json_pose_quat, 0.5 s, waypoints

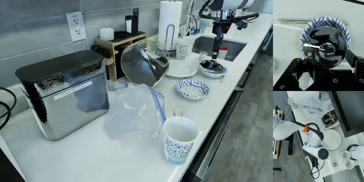R 595 -164 107, -7 -2 -100, -54 84 2, 68. Camera 77 558 410, 74 -38 -55, -45 -89 0
{"arm": {"position": [0.595, -0.164, 0.107], "rotation": [0.036, 0.281, -0.959, 0.002], "gripper": 0.068}}

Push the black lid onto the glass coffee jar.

{"arm": {"position": [0.599, -0.165, 0.076], "rotation": [0.029, 0.283, -0.959, 0.010]}}
